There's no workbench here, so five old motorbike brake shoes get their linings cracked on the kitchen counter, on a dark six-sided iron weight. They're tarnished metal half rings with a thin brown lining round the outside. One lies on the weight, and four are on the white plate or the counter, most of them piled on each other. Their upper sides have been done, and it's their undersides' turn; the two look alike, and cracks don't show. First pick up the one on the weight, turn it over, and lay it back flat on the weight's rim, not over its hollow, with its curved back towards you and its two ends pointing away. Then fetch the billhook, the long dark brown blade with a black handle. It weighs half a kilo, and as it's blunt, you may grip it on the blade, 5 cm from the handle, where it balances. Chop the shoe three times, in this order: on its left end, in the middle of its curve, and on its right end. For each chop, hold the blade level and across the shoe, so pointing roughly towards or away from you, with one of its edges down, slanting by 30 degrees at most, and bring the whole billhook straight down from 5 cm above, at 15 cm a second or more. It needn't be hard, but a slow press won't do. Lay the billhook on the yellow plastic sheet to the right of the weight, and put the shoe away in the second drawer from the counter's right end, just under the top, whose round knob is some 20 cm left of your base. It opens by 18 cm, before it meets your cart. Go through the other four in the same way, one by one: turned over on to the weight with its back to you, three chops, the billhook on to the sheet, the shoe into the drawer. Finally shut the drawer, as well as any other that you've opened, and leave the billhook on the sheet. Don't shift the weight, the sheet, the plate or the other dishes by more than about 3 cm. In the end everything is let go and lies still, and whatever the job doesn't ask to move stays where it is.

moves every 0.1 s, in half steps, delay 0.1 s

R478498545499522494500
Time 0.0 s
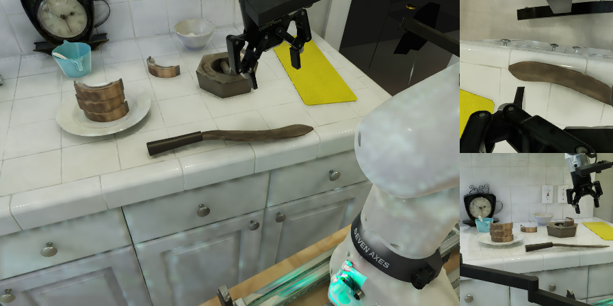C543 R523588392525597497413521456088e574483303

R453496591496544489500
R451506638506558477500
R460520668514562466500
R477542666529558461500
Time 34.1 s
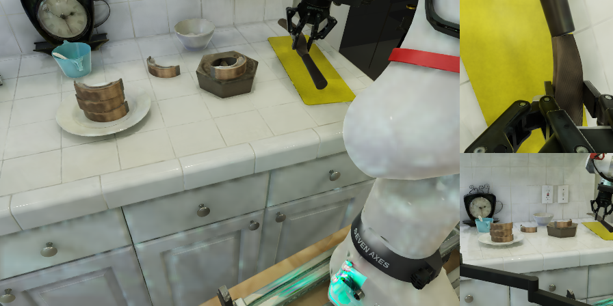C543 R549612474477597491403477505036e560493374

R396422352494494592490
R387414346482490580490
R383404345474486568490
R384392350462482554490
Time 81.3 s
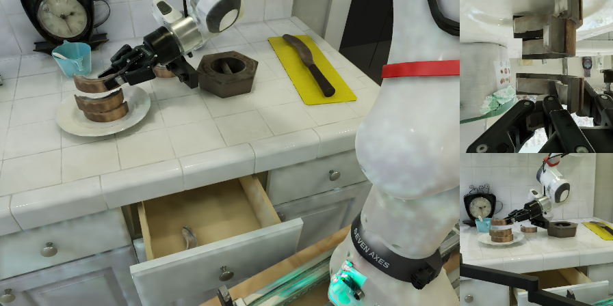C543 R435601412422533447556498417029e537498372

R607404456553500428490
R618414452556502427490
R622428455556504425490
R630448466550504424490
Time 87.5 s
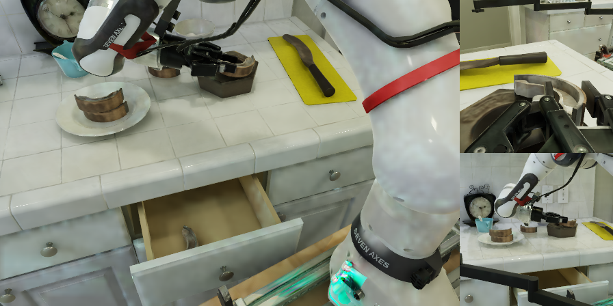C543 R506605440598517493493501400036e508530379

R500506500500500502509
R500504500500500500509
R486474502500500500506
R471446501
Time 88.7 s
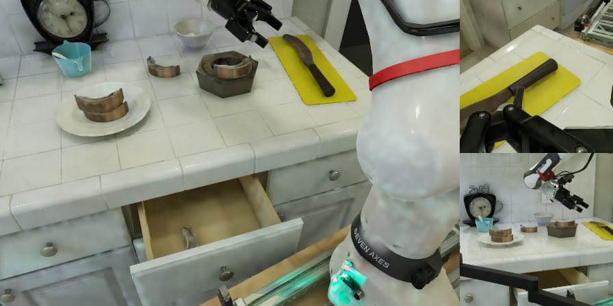C543 R531595454582545464456509411088e527517387

R572574553554558542500
R558572549556558538500
R549560547557560534500
R543550544560562531500
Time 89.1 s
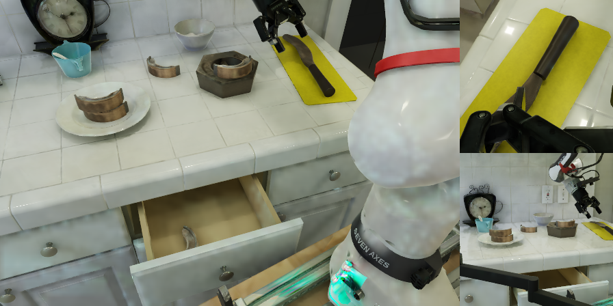C543 R547608466551576460426516435088e543509388

R539528541561566525500
R536510537559568521500
R533496534558570516500
R529488532556570514500
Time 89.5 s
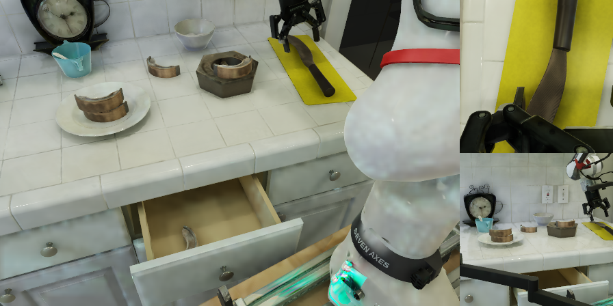C543 R554613476528592474407519468088e552503384

R521518520545558510500
R514550511533544506500
R506566499520528503500
R501568496510516502500
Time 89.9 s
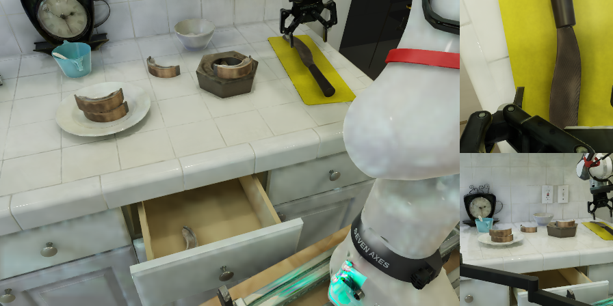C543 R557614480518598489402518497088e556497379

R500552498504508501500
R501538506
R500526510
R502518513
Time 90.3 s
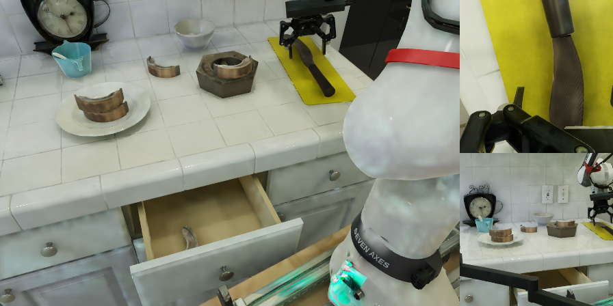C543 R557622478517598492401517503088e556497380

R502514513
R502512513
R502512513
R502512513
R500508512
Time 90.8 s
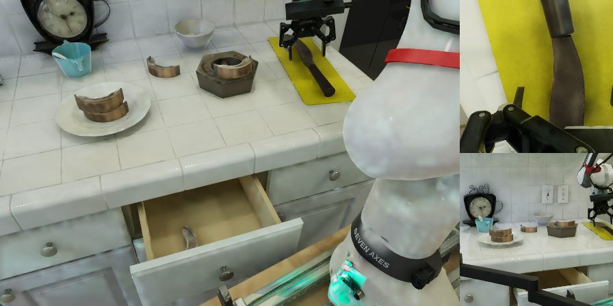C543 R558624478517598493402517504088e556498380

R500504512
R498500512
R499498508
hold
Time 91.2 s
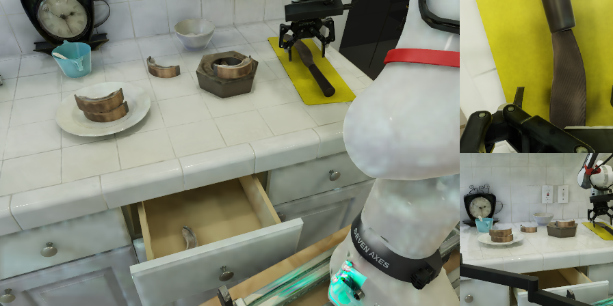C543 R558625480517598493402517504088e556499381

hold
R501498496
R501498494
R501498494
R499498494
R499498494
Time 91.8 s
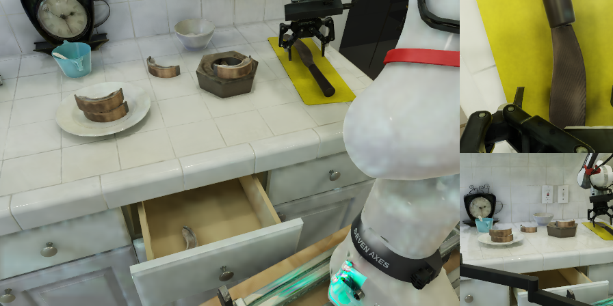C543 R558625480517598493402517504088e556499382

R499498496
hold
hold
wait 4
R502498498500500500460
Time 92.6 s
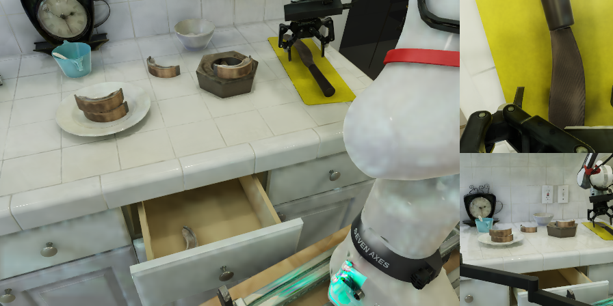C543 R557625480517598492402517504088e555499382

R500498498500500500460
R500498498500500500460
R500498500500500500460
R500498500500500500460
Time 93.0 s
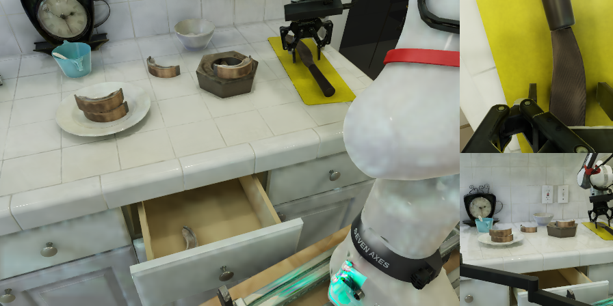C543 R558625480517598492402517504060e555499382

R500498500500500500460
R500498500500500500460
R500498498500500500463
R500498500500500500463
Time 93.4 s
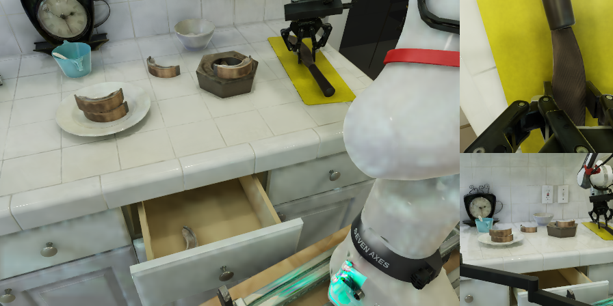C543 R558625480517598492402517504037e555499382

R500498498500500500463
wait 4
R499466496
R499432494500500502490
R484420454496502524490
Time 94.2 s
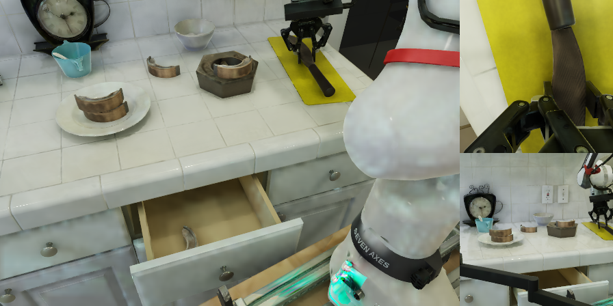C543 R558624479517598492402517504037e556499381

R468416417494502544490
R456432372492502566490
R455446342491502576490
R453448327486502579490
